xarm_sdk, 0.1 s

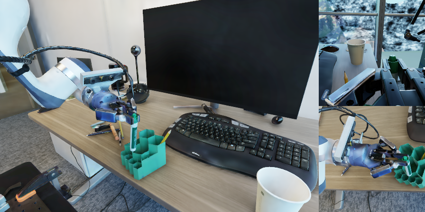R 525 -8 184, -8 -99 -9, -100 7 6, 18. Camera 258 -332 388, 70 60 -38, 64 -77 -4
arm.set_servo_cartesian([524.6, -8.2, 183.6, 147.6, -84.1, -61.9])
arm.set_gripper_position(176)

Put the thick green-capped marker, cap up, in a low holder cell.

arm.set_servo_cartesian([513.3, -12.3, 181.8, 156.2, -88.8, -75.6])
arm.set_gripper_position(5)
